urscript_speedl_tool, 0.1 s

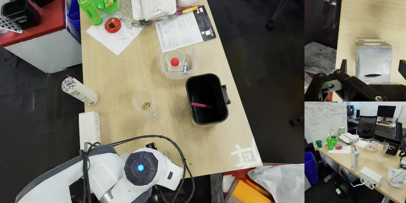R -99 736 -19, -2 100 -1, -30 0 95, 88. Camera 825, -16 94 29, 99 17 0

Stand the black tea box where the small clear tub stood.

speedl(in_tool([0.002, -0.002, 0.055, 0.00, 0.00, 0.00]), a=5)
rq_move(1)
